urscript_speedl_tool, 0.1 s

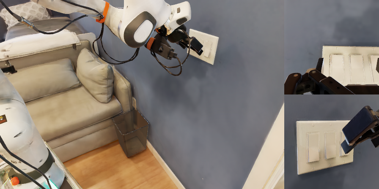R 196 254 704, 65 67 36, -48 0 88, 89. Camera 655, -2 55 84, 100 4 0

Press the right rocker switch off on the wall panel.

speedl(in_tool([0.000, 0.000, 0.000, 0.00, 0.00, 0.00]), a=5)
rq_move(0)
